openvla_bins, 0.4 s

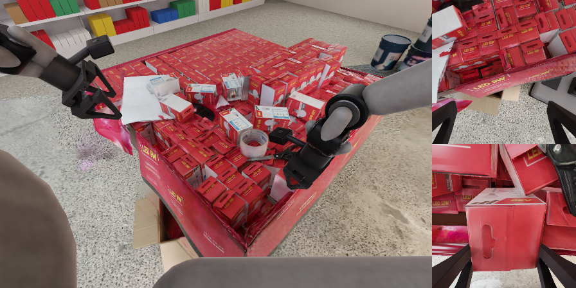R 208 88 544, -7 62 78, 72 -51 48, 57. L -235 -92 486, 53 38 76, 43 66 -62, 89. Base. Camera 500, -1 -69 -73

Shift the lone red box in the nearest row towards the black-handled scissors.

122 129 129 129 130 129 155 128 128 128 128 128 128 252 128 128 128
